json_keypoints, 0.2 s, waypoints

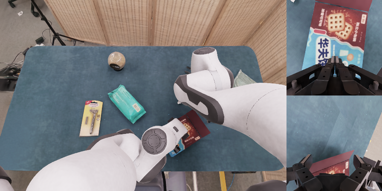R 461 -256 98, -43 -27 -86, -74 -45 50, 85. L 337 -118 70, 14 -28 -95, -72 -69 10, 1. Camera 247 2 837, 36 3 -93, 10 -99 0
{"right": {"points": [512.4, -224.1, 201.5, 499.8, -232.8, 71.4, 422.4, -279.8, 124.3]}, "left": {"points": [320.6, -83.7, 183.8, 329.4, -124.9, 70.9, 344.7, -110.2, 68.8]}}

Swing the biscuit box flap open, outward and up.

{"right": {"points": [529.0, -225.5, 203.2, 510.2, -226.6, 73.6, 440.8, -284.8, 126.7]}, "left": {"points": [320.6, -81.7, 182.2, 329.4, -121.8, 69.0, 343.9, -108.2, 67.1]}}
